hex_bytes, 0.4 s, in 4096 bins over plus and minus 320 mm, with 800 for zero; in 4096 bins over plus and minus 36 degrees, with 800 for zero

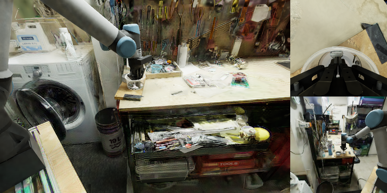R -48 370 717, 7 100 -4, -61 1 -80, 1. Camera 414, -1 54 84, 100 2 0

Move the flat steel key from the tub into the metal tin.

8068097FB7CD81A7FAFFF
